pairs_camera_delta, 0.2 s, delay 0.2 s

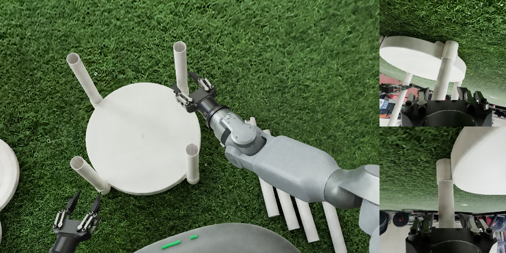R -26 -132 1240, -54 -61 59, -82 55 -18, 50. L -249 170 1128, 24 -72 65, -95 -3 31, 55. Camera 1248, 0 -31 -95

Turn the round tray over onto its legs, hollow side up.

R: position x=+0 y=+0 z=+0 grip=-1 | L: position x=+1 y=-3 z=-6 rotation rx=+4.4 ry=-11.2 rz=+9.2 grip=+1
